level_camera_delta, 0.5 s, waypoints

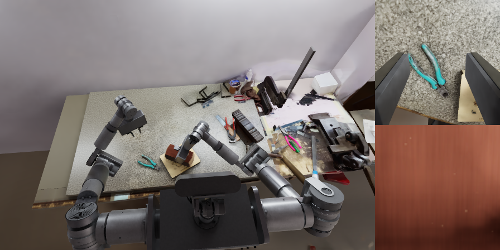R -75 1164 518, -31 94 13, 38 0 93, 77. L -319 1036 596, 1 100 1, 85 -1 52, 37. Camera 1246, -2 85 53, 100 2 0

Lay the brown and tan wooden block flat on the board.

R500505499500500500459 L500500500500500500499
